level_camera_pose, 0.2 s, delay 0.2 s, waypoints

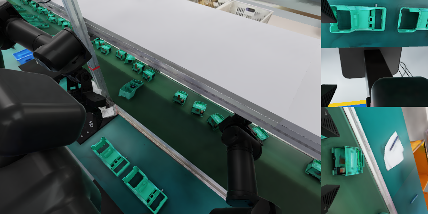R 447 701 391, 68 70 25, 34 0 -94, 90. L -303 574 297, -11 87 -48, -60 -44 -67, 108. Camera 764, 0 78 62, 100 0 0
R612675348568570525534500406090 L424644324489587452440456433108

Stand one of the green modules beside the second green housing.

R614677348565571526537500407090 L424644324489587452439456434107
